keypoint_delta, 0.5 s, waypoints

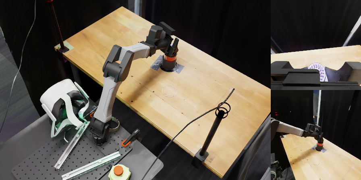R 204 1001 1096, 74 33 58, 62 -1 -79, 63. Camera 1137, 0 78 62, 100 0 0

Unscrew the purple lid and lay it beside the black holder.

R543506461421508517397509615
